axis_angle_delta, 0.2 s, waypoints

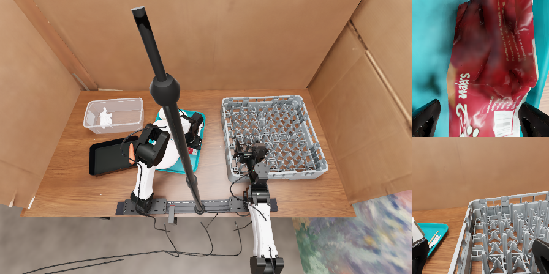R 248 -241 208, 100 7 -3, 7 -99 -15, 92. L 317 36 29, -3 -3 -100, -22 -97 4, 73. Camera -158 -20 1018, 48 -3 -88, -3 -100 1

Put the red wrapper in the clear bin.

right position: 0.0 0.0 0.0
left position: -0.1 0.2 -0.7; rotation: 0.28 -0.33 -0.90 1.1; gripper: 7.2
